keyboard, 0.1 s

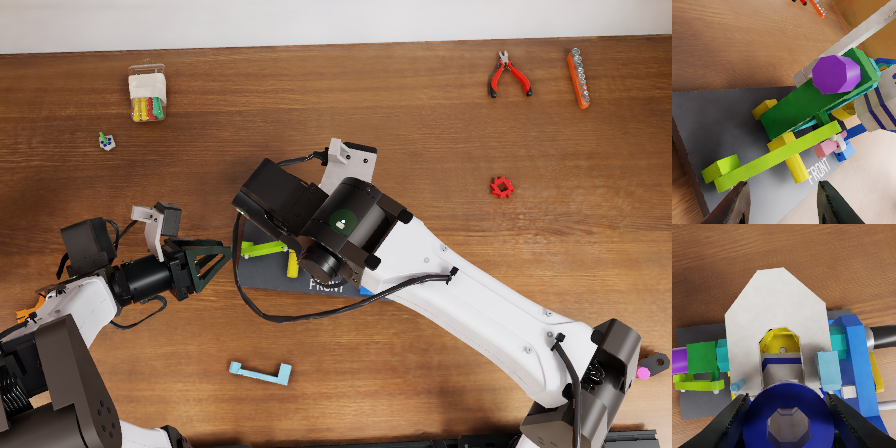R 11 667 270, 9 85 51, 98 2 -19, 38. L -168 806 270, 83 33 46, 55 -68 -49, 34. Camera 906, 1 93 36, 100 -1 0

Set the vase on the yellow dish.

R> x15
